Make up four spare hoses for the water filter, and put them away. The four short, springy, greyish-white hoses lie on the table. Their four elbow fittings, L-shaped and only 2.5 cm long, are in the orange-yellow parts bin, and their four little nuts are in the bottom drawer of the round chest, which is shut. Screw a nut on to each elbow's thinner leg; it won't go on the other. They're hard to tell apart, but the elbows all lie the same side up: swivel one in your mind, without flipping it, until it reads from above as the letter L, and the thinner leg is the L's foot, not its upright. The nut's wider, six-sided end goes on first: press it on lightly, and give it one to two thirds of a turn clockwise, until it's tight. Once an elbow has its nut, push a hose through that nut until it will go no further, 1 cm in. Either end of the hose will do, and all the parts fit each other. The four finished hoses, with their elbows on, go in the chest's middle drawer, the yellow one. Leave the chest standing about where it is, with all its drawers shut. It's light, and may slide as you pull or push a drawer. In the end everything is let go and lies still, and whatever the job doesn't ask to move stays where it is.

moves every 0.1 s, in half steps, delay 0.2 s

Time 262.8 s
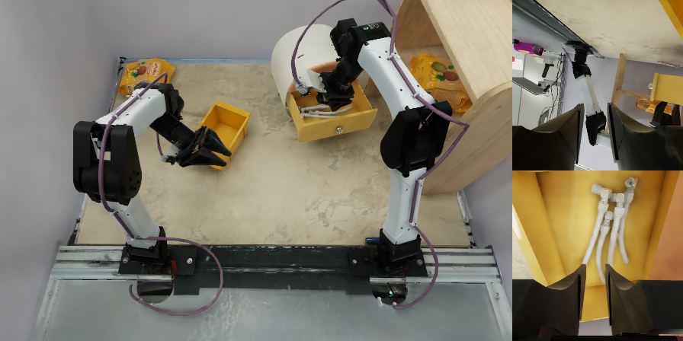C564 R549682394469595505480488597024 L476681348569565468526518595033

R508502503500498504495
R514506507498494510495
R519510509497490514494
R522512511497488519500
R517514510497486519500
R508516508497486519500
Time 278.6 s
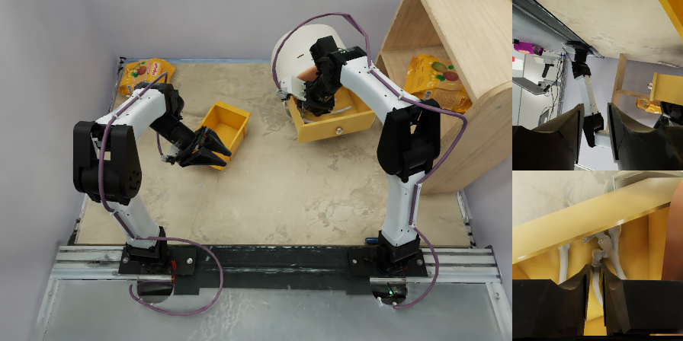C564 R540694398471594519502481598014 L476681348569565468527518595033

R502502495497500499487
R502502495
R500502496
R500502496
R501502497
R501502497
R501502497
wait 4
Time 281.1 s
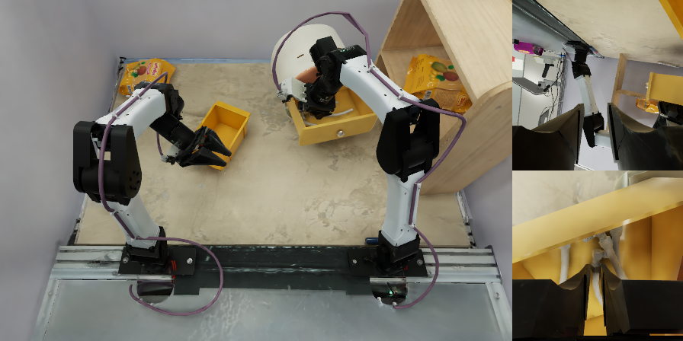C564 R541694394472595514502486599014 L476681348569565468527518595033

R493492494492496512490
R494490496493496514490
R493488499493496516490
R494486502494494518490
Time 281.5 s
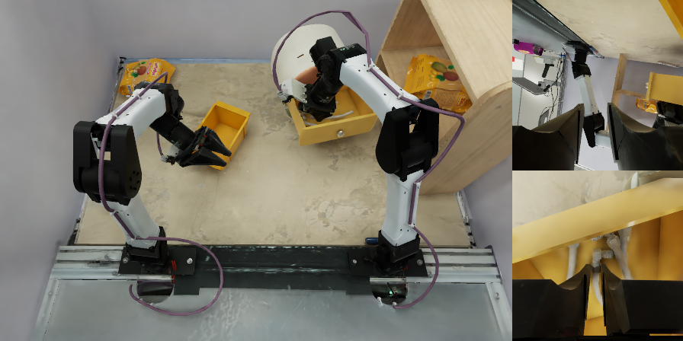C564 R541694392471595509501491600014 L476681348569565468527518595033

R493486505498494516490
R493486509502496514490
R491486510505496511490
R490488513506496508490
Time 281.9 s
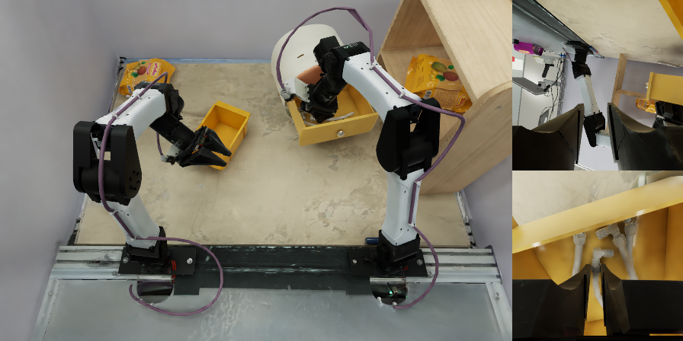C564 R541694391467594505501495600014 L476681348569565468527518595033

R490486513506496508490
R492488512506496508490
R493488514506496508490
R493488516507498506490
R495488515506498504490
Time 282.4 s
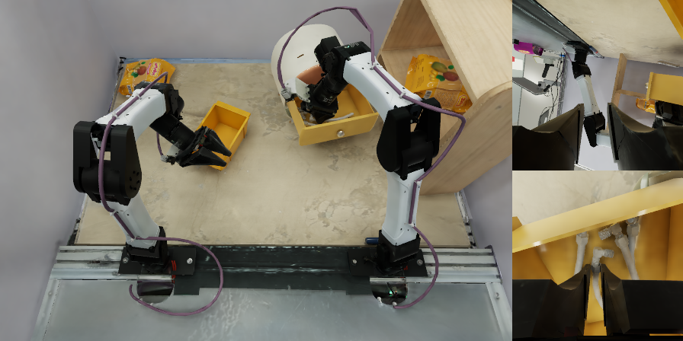C564 R541694390465594504500496600014 L476681348569565468527518595033

R496490512505500502490
R497494508
R500500504
hold
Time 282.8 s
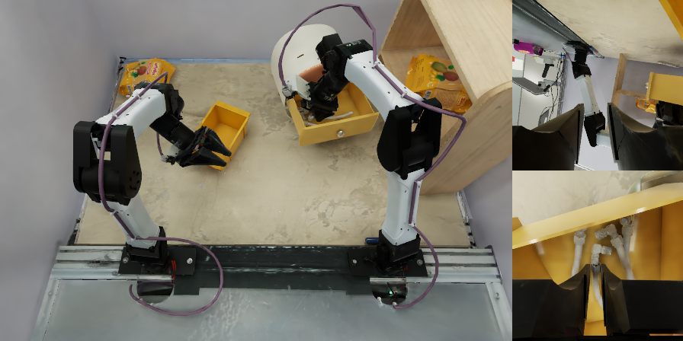C564 R540693391463593505500495600014 L476681348569565468527518595033

hold
hold
hold
hold
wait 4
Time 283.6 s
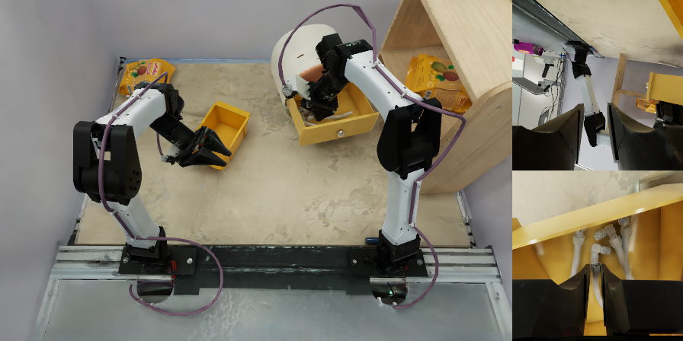C564 R540693392463593505500494600014 L476681348569565468527518595033

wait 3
R509500501
R515500500
R520496501502498499490
R522494500
R517474493
R512456488503498497490
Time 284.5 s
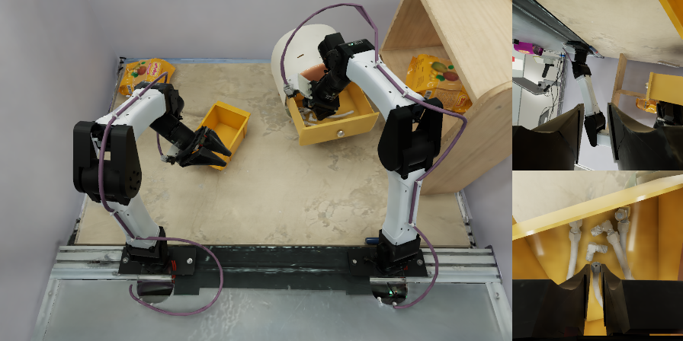C564 R542693393463593506501494600014 L476681348569565468527518595033

R508436482503500497490
R506424478504502494490
R507408469505506491490
R507394460505508487490
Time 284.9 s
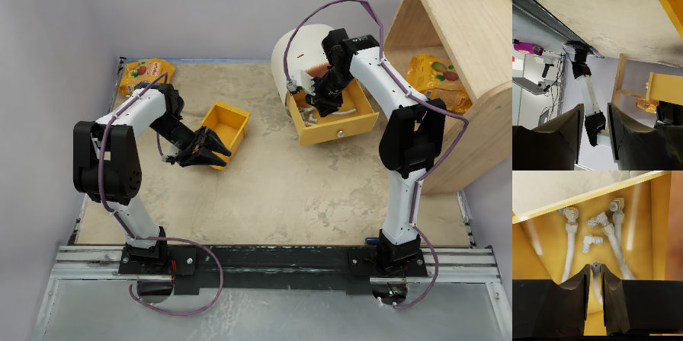C564 R543688394464593508501492600014 L476681348569565468527518595033

R505384450505512487490
R502378441507514484490
R498386412504520483490
R499390392503526481490
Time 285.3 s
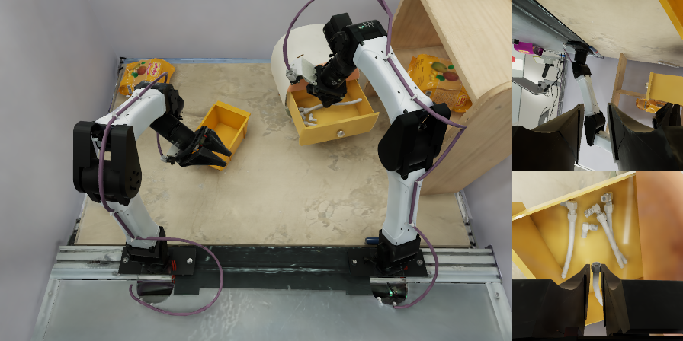C564 R543675393468594513505487599014 L476681348569565468527518595033

R491420357499534483490
R482442336501540487490
R476498332501546491490
R470542350502550495490
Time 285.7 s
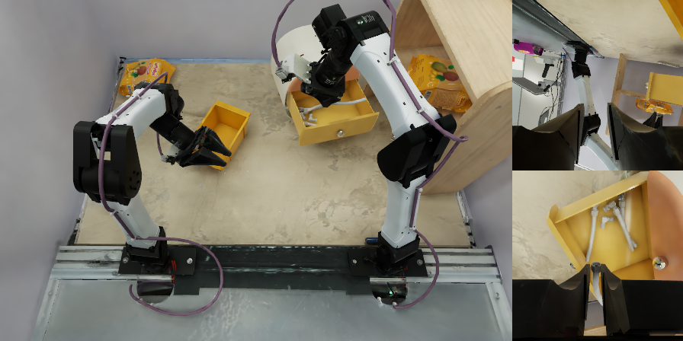C564 R539664376477596516513487598014 L476681348569565468527518595033

R456584395507552501490
R440608434512554508490
R423622471517552515490
R412624491521548524490
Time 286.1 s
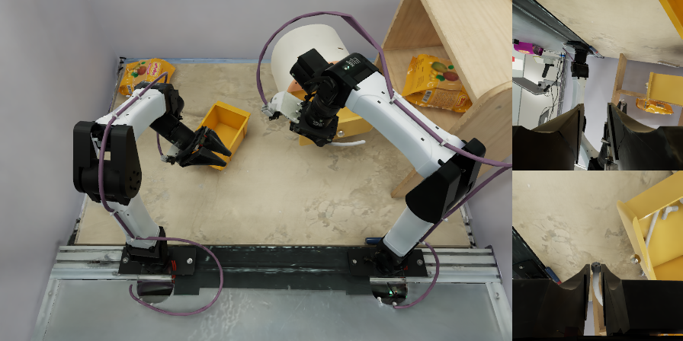C564 R533674352485598515529490595014 L476681348569565468527518595033

R404620507526544531490
R398620516527542534490
R409610520522536528490
R423604523517530521490
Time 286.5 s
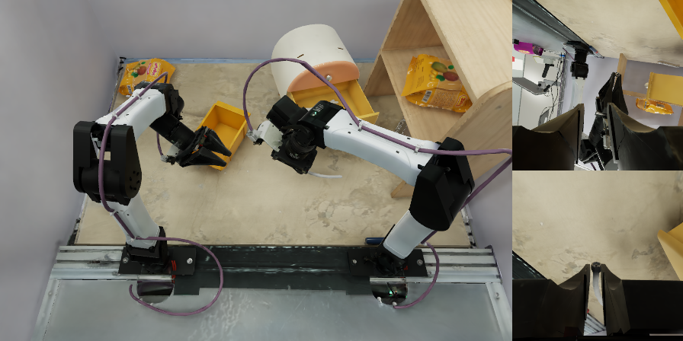C564 R522696347482596523546488588014 L476681348569565468527518595033

R450590521510522509490
R475580517505516502490
R488556512504510498490
R498542505503506497490
